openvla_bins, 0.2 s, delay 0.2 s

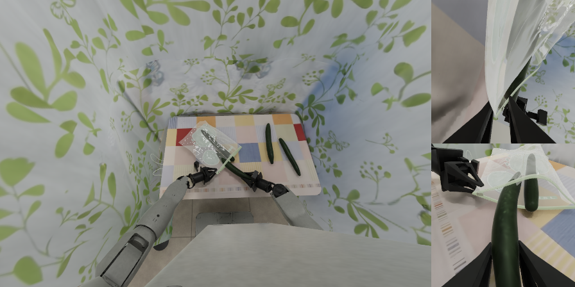R 171 195 901, -75 -26 60, 55 -75 36, 33. L -2 170 933, 87 -26 41, 11 -71 -69, 19. Base. Camera 961, -1 -43 -90

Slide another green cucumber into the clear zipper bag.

114 119 139 131 126 128 0 128 128 128 128 128 128 0 128 128 128
